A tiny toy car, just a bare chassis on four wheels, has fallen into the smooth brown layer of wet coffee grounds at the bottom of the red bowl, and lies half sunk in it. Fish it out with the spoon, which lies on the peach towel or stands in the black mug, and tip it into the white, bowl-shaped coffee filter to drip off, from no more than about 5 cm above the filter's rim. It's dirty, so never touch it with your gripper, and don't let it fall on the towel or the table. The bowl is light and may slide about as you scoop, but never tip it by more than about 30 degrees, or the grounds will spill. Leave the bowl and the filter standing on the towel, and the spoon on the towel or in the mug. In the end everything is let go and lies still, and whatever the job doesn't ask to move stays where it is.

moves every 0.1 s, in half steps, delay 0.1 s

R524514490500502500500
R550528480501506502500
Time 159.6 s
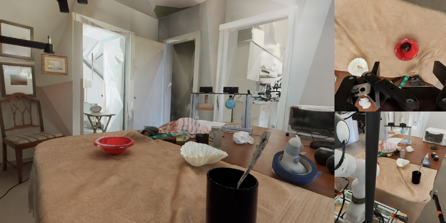C506 R440450364511598518419498559088e370406252

R572540471499508503500
R590548466500510500491
R594552466500508500491
R594554466500508500493
R592554465500506500500
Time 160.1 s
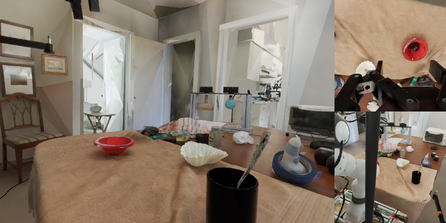C506 R452456359510598517423496564079e371404254

R592552465499506498500
R590552466499506498500
R592552465499506498492
R592552465498506501492
R592552465498508501494
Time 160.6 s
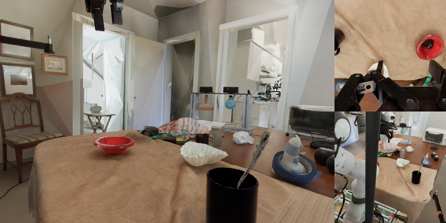C506 R467465353509598516427495569074e374401259

R592552465498508501496
R594552464499508498500
R592550465499506498500
R594550464497506499495
R594548464497506499495
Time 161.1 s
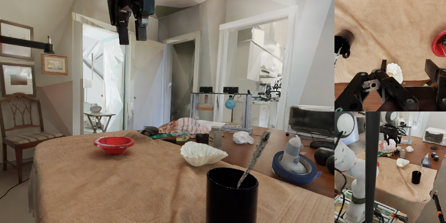C506 R483475346508598516433494574066e381396265

R594546466497506499500
R598544465497506499500
R598544465497506499500
R600544464497506499500
R600546464498506501491
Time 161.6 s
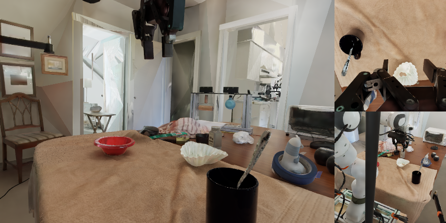C506 R496482340508598515437493577062e390393271

R600546464496508501491
R599546467498508501493
R599546469498508501500
R599546469498506501500
R598546471501506502500
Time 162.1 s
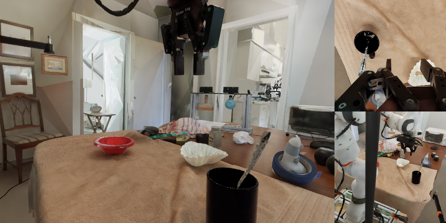C506 R512491333508599513442494581053e402390279

R598546471501508502492
R600548470501508502492
R600548470500508500494
R596552472500508500500
R587552476500506500500
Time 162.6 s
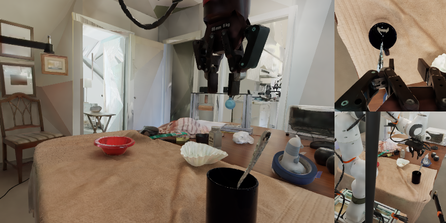C506 R527499327507599512447494585044e415391288

R576550480
R561538486502502499500
R544536491
R531532496
R521530498
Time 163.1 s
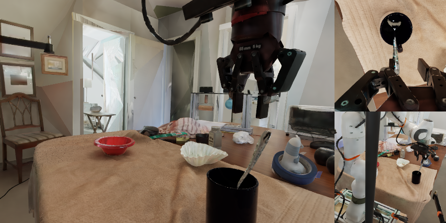C506 R536508324506599511450493586044e426393295

R516526498
R514522498
R514520497
R512520497
R512520497
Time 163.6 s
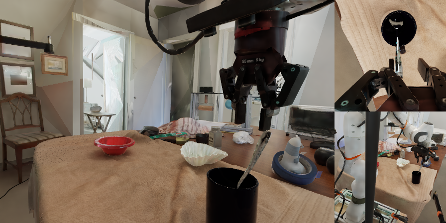C506 R537512324506599511450493586044e429394297

R510518498
R508512499
R508506499
R506502500
R506500500
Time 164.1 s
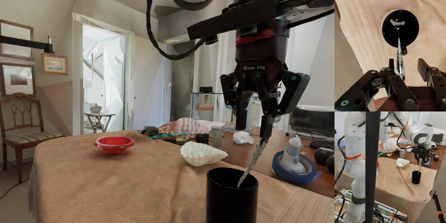C506 R538515324506599511450493586044e430395298

R506500498
hold
hold
hold
R496502501
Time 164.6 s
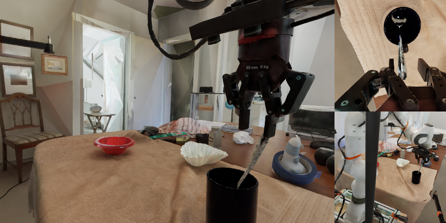C506 R539515324507599512449493586044e431395298

R496502501
hold
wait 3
R500522504496506501500
R503544507494512500500
R503542507494512500500
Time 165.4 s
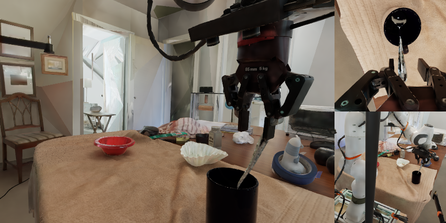C506 R539516323507599512450493586044e431395299

R506552509492514501500
R506550509492516501500
R507544508492514501500
R505540507494512502500
R507534506494510502500
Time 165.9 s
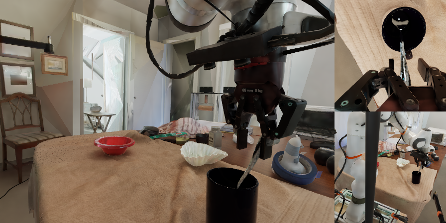C506 R539525324507599508455496589044e435398302

R507528506496508501500
R509522505498506501500
R509520507498506501500
R509520507
R509520507
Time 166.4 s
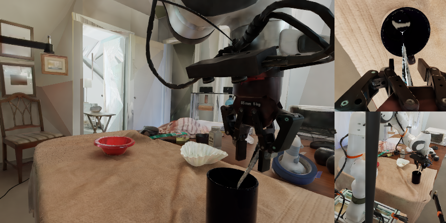C506 R539530324507600506457497590044e438399304

R509518507
R509512507
R509506505
R509502505500504500460
R509500505500504500460
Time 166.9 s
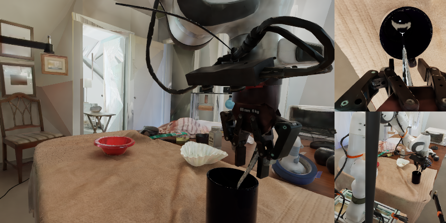C506 R539532325506600506457497590043e439400305

R509500505500502500460
R508500503500502500470
R505500502498502501480
R502502499498502501488
R500502500498500501488
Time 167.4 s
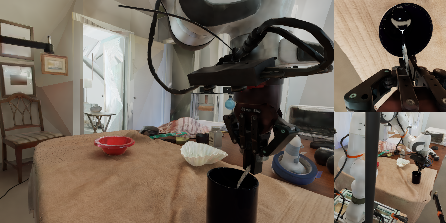C506 R540532325507600506458497591013e439400306

R500502500498500501488
hold
hold
hold
hold
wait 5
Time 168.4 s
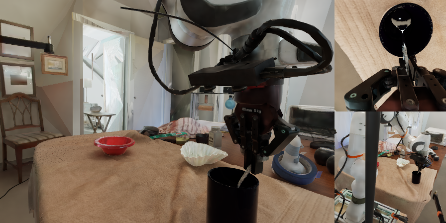C506 R540532325507600506459498591013e440401306

hold
hold
hold
R497500497
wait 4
R504478500
R512456504
R515422505
R516394507
R512366508
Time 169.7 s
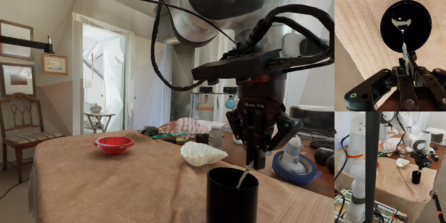C506 R542529325506600504458499591013e439400305

R503350507
R493354514506498498490
R484364519504494499490
R468406543500484500490
R454444564497476503490
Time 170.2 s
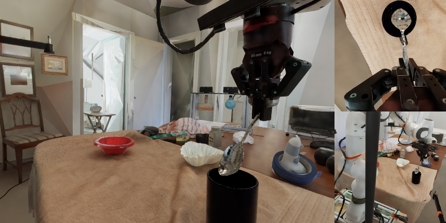C506 R542507327505600504457499590013e432396301

R453474571497474503490
R450492578495470504490
R450498578495468504490
R446500580495464504490
R447504582495462504490
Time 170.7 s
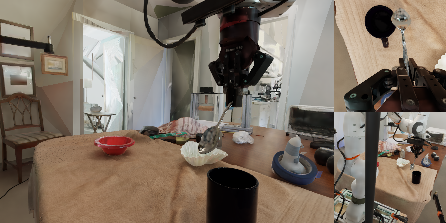C506 R534504340501600500443501582013e428395301

R447506582493460505490
R447508582493460505490
R447508582493460505490
R449506583494460507490
R452506584494460507490
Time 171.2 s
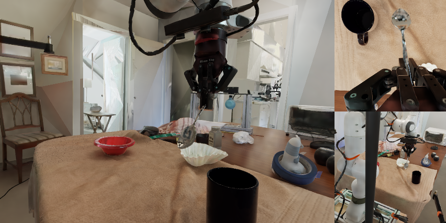C506 R523507355498600493427503568013e427395306

R454504583494460507490
R456504584494460507490
R456504584494460507490
R455502585496460506490
R452502584496458506490
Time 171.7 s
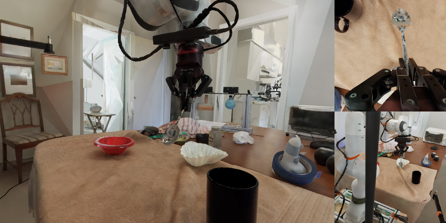C506 R512510369495599486413503550013e428397311

R452502580496460506490
R447500577497458503490
R444500576497458503490
R444500570498460505490
R440498570500458504490
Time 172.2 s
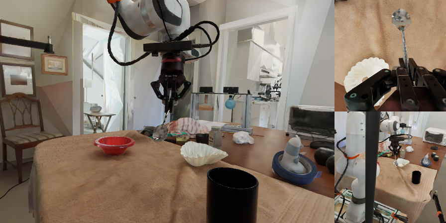C506 R501513383496598481404502529013e427398317

R437498568500458504490
R439496563501458504490
R434496561501458502490
R429494559501458502490
R431494554503458501490
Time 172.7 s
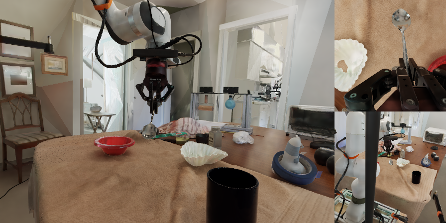C506 R487515395500597478400501504013e425399321

R426496551503458503490
R421496549503456503490
R424498546505458502490
R422498547505456502490
R420500547505456502490
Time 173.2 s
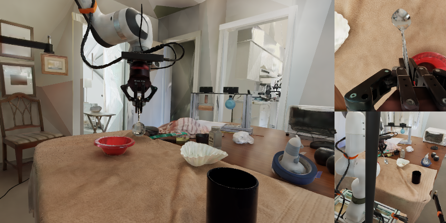C506 R472516404504597476402499480013e421399323

R429498544507460501490
R425500545506456504490
R423500544506452504490
R437500536506460504490
R431502537507456506490
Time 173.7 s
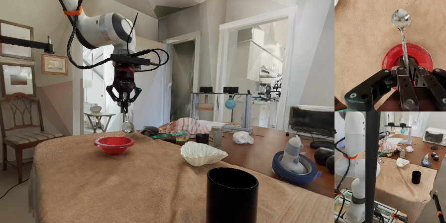C506 R460517410508597477409497460013e418399325

R425504534505452507490
R445502529505460507490
R438502527503458507490
R434504524502454510490
R425504522501446513490
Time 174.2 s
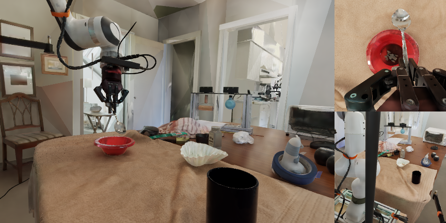C506 R446519415510597477422493438013e416399326

R419506518499444513490
R418506511497442514490
R419504509495442515490
R426504504495444515490
R434500503495450515490
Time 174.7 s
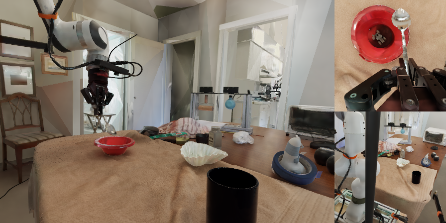C506 R433521417510597476444485418013e414400328

R447498502496458512490
R464496502497470510490
R470494501499474507490
R473494502499478507490
R474492504499478507490
